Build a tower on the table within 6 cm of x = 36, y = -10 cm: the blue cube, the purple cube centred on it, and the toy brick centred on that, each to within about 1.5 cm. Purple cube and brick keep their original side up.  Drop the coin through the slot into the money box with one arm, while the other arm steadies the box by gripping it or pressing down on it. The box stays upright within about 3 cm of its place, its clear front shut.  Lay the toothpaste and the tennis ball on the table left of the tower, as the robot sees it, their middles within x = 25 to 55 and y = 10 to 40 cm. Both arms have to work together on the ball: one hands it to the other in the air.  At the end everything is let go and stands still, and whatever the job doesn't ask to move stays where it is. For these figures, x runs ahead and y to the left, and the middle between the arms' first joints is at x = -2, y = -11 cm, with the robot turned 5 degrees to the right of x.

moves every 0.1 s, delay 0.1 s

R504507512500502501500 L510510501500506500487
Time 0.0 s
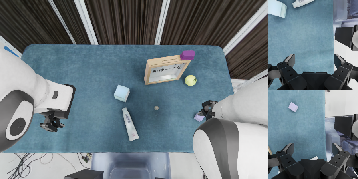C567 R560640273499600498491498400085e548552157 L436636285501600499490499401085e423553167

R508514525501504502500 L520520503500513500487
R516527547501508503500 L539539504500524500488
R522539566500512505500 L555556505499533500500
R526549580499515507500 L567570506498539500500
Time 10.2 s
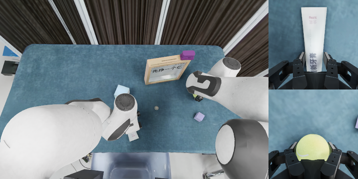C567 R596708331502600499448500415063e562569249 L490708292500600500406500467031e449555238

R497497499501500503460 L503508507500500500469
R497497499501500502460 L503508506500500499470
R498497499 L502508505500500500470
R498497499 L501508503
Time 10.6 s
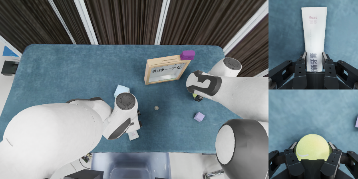C567 R595708331501600499447500415063e562569249 L490708293500600500406500466031e449555239

R498497499 L501508502
R499497499 L501508502
R499497499 L501508502
R497480498 L492492500
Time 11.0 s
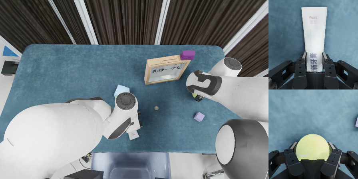C567 R595708331500600500448500415063e562568248 L491708293500600501406500466031e449555238

R495464497 L484475499
R471447489501489506490 L450468494
R448436480501479510490 L416462488
R421442470504464517490 L388462480
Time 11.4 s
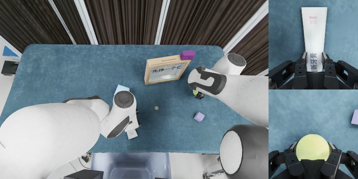C567 R590697332496600501455499411063e561563242 L483705295499600500406499467031e445553235

R405452463506455522490 L373465471
R400464459510449524490 L376472466
R403472458514447524490 L386478464
R405477459519448524490 L410495468
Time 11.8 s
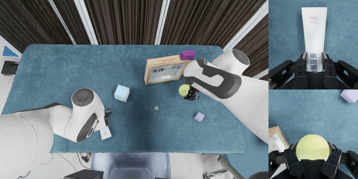C567 R558683324469595502505504400063e558554229 L445699291498600499406498466031e433547226

R407477461522450524490 L430511473
R407476462526452523490 L459523481
R406474463530453523490 L479530486
R407474464533456523490 L493528490
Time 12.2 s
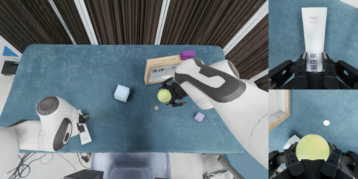C567 R527675314442581503549538421063e555550221 L427703286499600501406500465031e427547224

R408474464535458523490 L499524493
R416476467535465521490 L501515495499501499536
R423478470534470519490 L502507498499501499536
R436482474529477515490 L502502499500501499536
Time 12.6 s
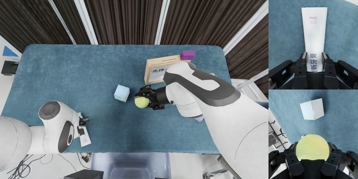C567 R499668306422562504558574466063e551548216 L426708285499600501406499466039e429549231

R447485477525481513490 L502503497499500499527
R462488483518486509490 L501502496499500499515
R473491487513490507490 L501502496
R485494492507494504490 L501485497
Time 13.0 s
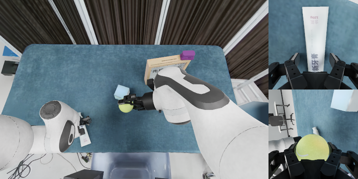C567 R484664301414552503552586496063e548548215 L427709285499600500406499467066e429549231

R493497494502497502490 L501468499
R497499495 L515444503496493494519
R498499496 L529424507494487489519
R498499496 L547416511488475479518
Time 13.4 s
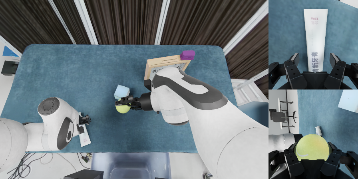C567 R483663300414550502550586500063e548548215 L430698287505600493409502459082e427547221

R498499496 L560418513484466471506
R499499497 L566428513479460466500
R499500497 L565439514476458465500
L562447516474458466500
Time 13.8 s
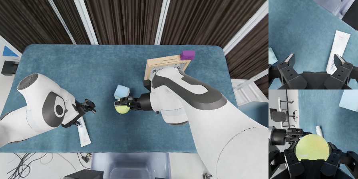C567 R482663300413550502550587500063e548548215 L447678291539591485432518429085e424544210

L560451516473459466500
L555457515474463469500
L550461514476467472500
L541467510479473476500
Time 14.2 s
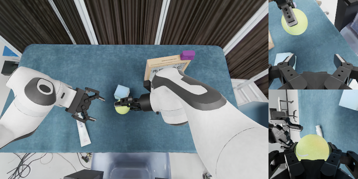C567 R483663299413550502550587499063e548548215 L464664297572568490473515405085e423545211

L536471507482477480500
L527476504486483484500
L521481500489488488500
L513487496492493492500
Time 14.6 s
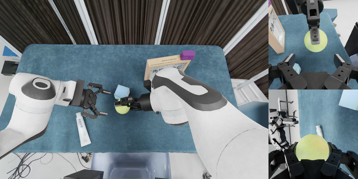C567 R483663299413550502550587498063e548548215 L472657302584553499496504400085e423545213

L508492493494496495500
L506494491496498496500
L505495490496499497500
L505495490497500497500
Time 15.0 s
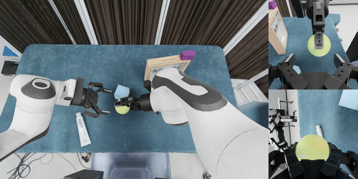C567 R483663299413550502550587498063e548548215 L473657302585552500498503400085e423545213

L505494490497500497500
L505495492498500497500
L503495494
L502495496
